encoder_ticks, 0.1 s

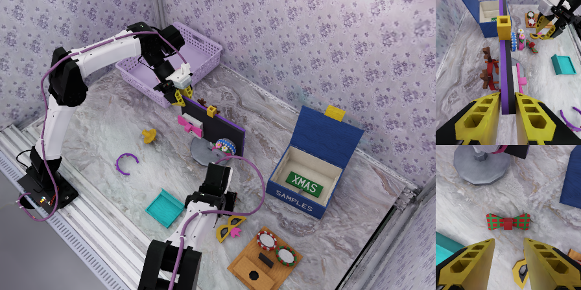R joints 27 80 42 -21 -1 -2, 293 -154 67, 46 24 -85, 48 -88 1, 42. L joints -11 125 120 -75 44 75, 430 115 176, 1 -71 -71, -100 -3 2, 18. Camera -68 -481 1057, 42 38 -82, 67 -74 -1
2356,2954,2530,1807,2036,2021,42,1925,3473,3415,1194,2553,2896,18

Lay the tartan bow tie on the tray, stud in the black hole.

2355,2946,2528,1813,2034,2023,42,1925,3473,3415,1194,2553,2896,18
